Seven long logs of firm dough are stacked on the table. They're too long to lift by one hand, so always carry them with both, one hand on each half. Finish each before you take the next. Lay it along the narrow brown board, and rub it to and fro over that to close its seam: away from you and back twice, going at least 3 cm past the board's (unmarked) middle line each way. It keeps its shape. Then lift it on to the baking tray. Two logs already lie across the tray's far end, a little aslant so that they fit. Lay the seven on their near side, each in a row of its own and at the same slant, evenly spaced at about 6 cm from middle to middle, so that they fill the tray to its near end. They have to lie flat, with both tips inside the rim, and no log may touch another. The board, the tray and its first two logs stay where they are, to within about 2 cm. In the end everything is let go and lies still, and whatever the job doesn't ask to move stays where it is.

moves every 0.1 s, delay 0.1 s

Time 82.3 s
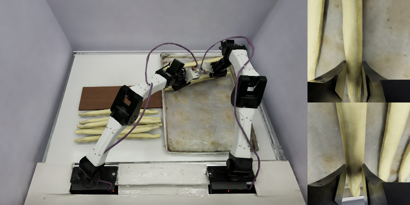C560 R591706415477596516479479595027 L540709401559570540534523409027

R496447502509500499490 L496428498508502494490
R498447504509501499490 L498428500509502493490
R502447507511501498490 L503428503511503493490
R505447509512501498490 L506429505512503492490
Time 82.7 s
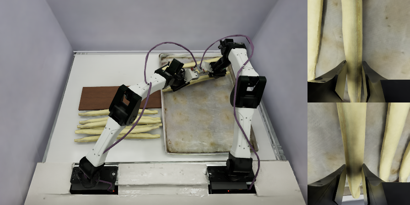C560 R589705413476596513478481596027 L538709399558572538534521409027

R505450510512501498490 L506429505512503492490
R505450510512501498490 L506429505512503492490
R493445505510501500490 L494425502510504493490
R493451506510501500490 L493429502510504493490
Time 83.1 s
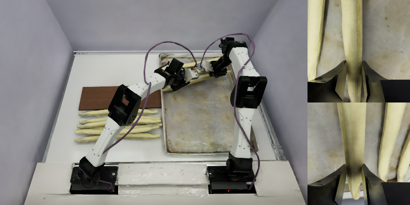C560 R589701412476596514478480596027 L537706398558571539534522409026

R491462505508501501490 L492440501508504493490
R483480500504501503490 L484457497505504493490
R472493494500500505490 L477471492501504493490
R464498490499501506490 L468476489499505493490
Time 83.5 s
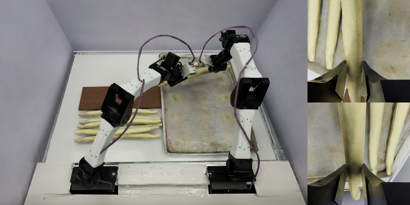C560 R583690411473595518479476595027 L531696398559569542533526409026

R463496489499502507490 L464474490500506493490
R463493490500502507490 L464473492501506493490
R462491492501502508490 L465473494502505492490
R460492491501501509490 L465475494502505493490
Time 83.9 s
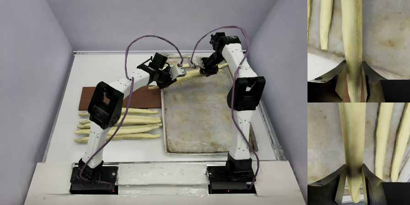C560 R569691405468594511482482597027 L518696393560572536531520407026

R459494490501501510490 L465478493501505493490
R459495490501501510490 L464478494501505493490
R458495490500501511490 L463479493500505493490
R457495490500501511490 L461480492500504493490
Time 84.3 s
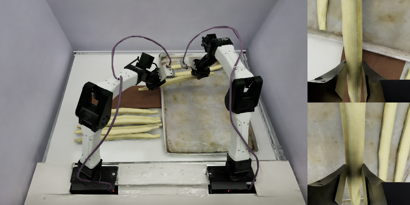C560 R557690400461592509485485598027 L505695390562572531527518405026

R457496490500501512490 L460480492499504494490
R456497489499501512490 L460481491499504494490
R456496488499501512490 L460482491499503494490
R455495488500501512490 L459482490499503494490
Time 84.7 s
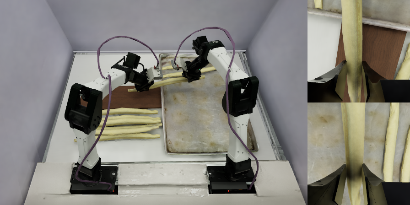C560 R543690395454589506489488599027 L491695387563573526524514404026

R455496487499501513490 L458483489498503494490
R455495488499502513490 L458483490498503495490
R455495489500501513490 L459484490498502495490
R454496488500501513490 L458485489498502495490
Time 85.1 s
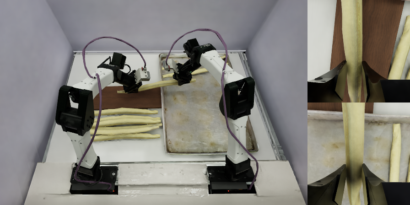C560 R530690389447584504493491599027 L477694383564574521520511403026

R454496487499501513490 L458486488497502495490
R454495487499501513490 L457486489497502495490
R453495488500501514490 L457486489498502495490
R453494488500501515490 L456485489498502496490
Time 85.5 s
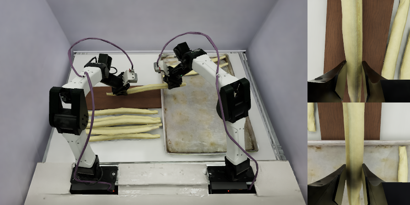C560 R516690383440580501496495600027 L463695379565574516517506402026

R454492489501502515490 L457484491499502496490
R453491491501502515490 L457483493499501497490
R452492491501502515490 L457485494499502496490
R453493490501502515490 L458488495498502496490
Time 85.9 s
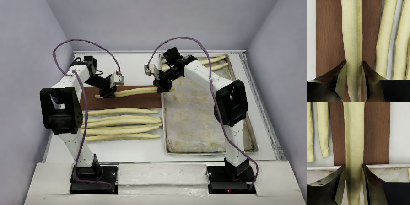C560 R502690377433574501499498600027 L449694374565575511514502401026

R455502490500503515490 L459498495497502496490
R457508490499503515490 L461506494497501496490
R463510493500502514490 L467509495498500496490
R471514498501502512490 L474513499499499497490
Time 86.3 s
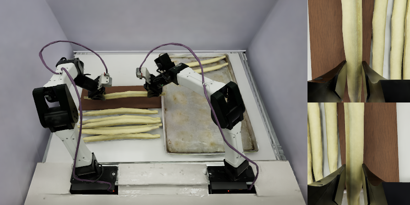C560 R489692372427568501502501600027 L436695370566575506510499400026

R477518502503501511490 L481515503
R483516505503500509490 L489512506
R488519506503499508490 L493515507500498498490
R490521508503499506490 L495517507500497498490
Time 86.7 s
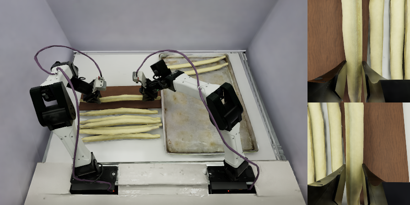C560 R484696369423564502504502600027 L431699369567574504508498400026

R491524508503499506490 L496520507500497498490
R491523508503499506490 L496519506500497498490
R492523509503499506490 L495517506501497499490
R492521509503499506490 L495515507501497499490
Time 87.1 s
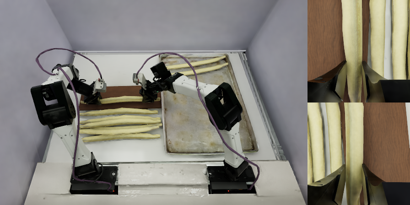C560 R484699369423564502505502600027 L430703369568573503508497400026

R492521509503499505490 L496514507501497500490
R493520509503499505490 L496512507501497500490
R493519508503499505490 L497511507501497500490
R494518509503499505490 L497510507
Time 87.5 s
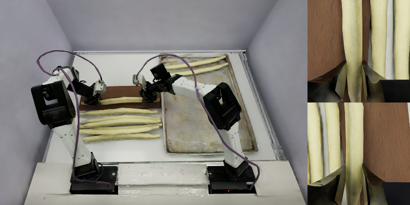C560 R483701369423563502504502600027 L430705368568573504508498400026

R493515508503499505490 L497507507
R494513508503499505490 L497505507
R494513508503499505514 L498505507500497499514
R494513508502499505508 L498505506500497499509
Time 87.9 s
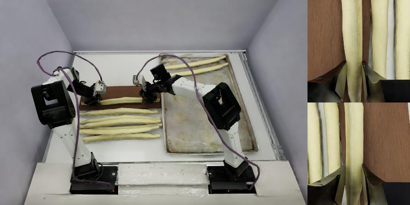C560 R483702369422563502504502600027 L430706369568574504508498400027

R494513507502499504507 L498504506500497499507
R498518504 L498504506
R501521502 L498504506
R502522501 L499503506
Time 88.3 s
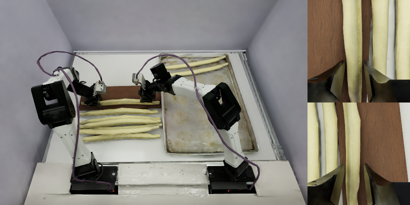C560 R481699371419559504503498600035 L430706369567574504509498400035

R503523499498500498500 L500502506
R505522498497500497500 L500501505
R507516497497500497500 L500501504
R505508498 L500500503
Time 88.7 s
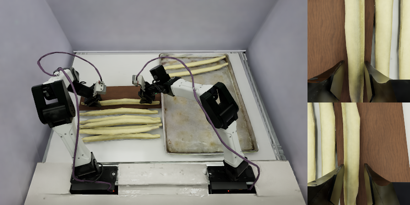C560 R480703371419558503503499600035 L429708369567574505510498401035

R505506499 L501499502
R505506499 L501498502
R505506499 L501498502
R505506499 L501498502
R505506499 L501498502
R504505499 L501498502
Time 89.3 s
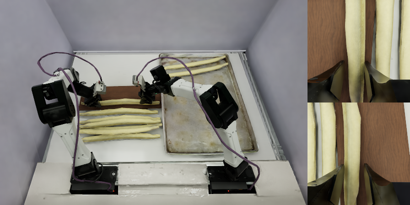C560 R480704371419558502502499600035 L429708369567574505510497401035

R504505499 L501498502
R504504500 L501498502
R504504500 L501498502
R503504500 L501498502
R503504500 L501498502
R503504500 L501498502
R503504500 L501498501
R503503500 L501499501
R503503500 L501499501
R502503500
R502503500
R502503500
R502503500
R502502500
R502502500
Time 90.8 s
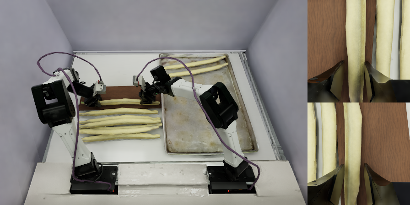C560 R481704371419559502502500600035 L429708370568573506511498401035

R501502500
R498497502
R490486503504499506500
R490486502504499506500
